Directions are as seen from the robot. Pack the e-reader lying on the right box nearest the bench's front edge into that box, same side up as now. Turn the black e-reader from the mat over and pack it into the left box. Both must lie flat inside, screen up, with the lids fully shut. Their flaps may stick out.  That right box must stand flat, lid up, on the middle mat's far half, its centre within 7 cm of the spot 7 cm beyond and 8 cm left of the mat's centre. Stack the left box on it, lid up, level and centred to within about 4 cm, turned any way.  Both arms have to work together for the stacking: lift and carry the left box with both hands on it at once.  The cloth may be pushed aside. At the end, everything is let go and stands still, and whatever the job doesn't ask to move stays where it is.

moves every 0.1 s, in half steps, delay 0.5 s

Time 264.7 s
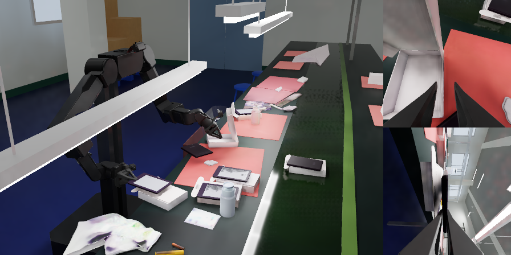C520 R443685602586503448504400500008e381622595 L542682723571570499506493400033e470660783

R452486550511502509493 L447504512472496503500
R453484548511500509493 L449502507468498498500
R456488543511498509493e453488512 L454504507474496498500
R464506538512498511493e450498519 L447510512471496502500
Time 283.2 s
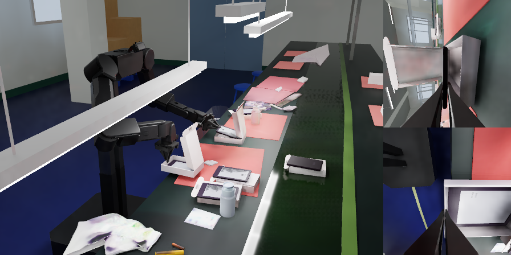C520 R474688656500600499592499462002e421627600 L545685767583525450476597508008e442648829

R572488513497486497499 L498510494
R573492515497490497499 L496506493
R572492524499488498499 L496508493500500513500
R574492523499486498499e573456540 L496508495503500520500
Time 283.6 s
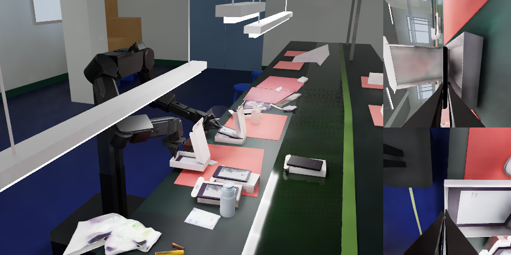C520 R483687665501600500596499472002e435624605 L547685766583525450476597508008e444648828

R574490519499492496499e569452540 L499492490503502514500
R577484509494492496499 L498490488504504518500
R577492514499494498499 L498494488502502525500
R573496515499496498499 L500488487503504520500
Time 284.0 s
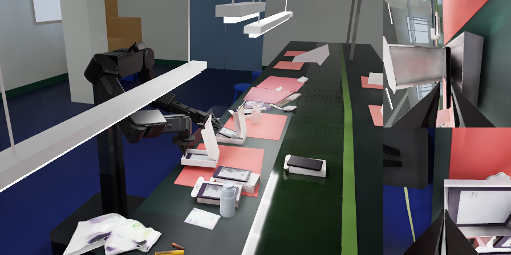C520 R495687671502600500598498482002e448619611 L547687766582527450474596509021e445648828

R576494512 L499490485503504520506
R583494507496502495499 L498492488505502526506
R578492505494504496499 L500490487505502521500
R577494507 L500488487504504518500
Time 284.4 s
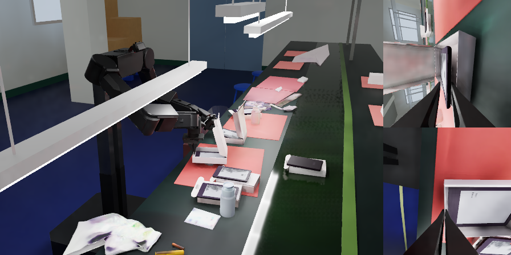C520 R507687676502600501600498491002e460613619 L547688767577542452459590512021e448645830

R581498508 L494494489503504520500
R575500504497506497499 L495492491503502516500
R570504501497506497499 L488486496501502510500
R566514496 L480482498499502509500
